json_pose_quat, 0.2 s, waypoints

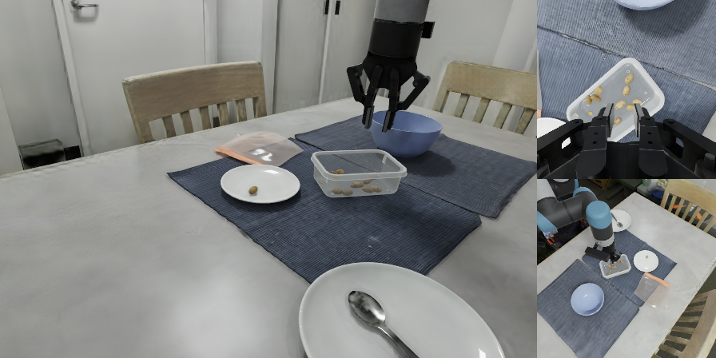R 562 -36 129, 0 1 -100, -94 -35 0, 24. Camera 240 514 319, 65 -61 -46, -66 -75 5
{"arm": {"position": [0.562, -0.036, 0.129], "rotation": [0.003, -0.821, 0.571, 0.001], "gripper": 0.024}}

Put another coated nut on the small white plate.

{"arm": {"position": [0.560, -0.039, 0.030], "rotation": [0.003, -0.822, 0.569, 0.002]}}
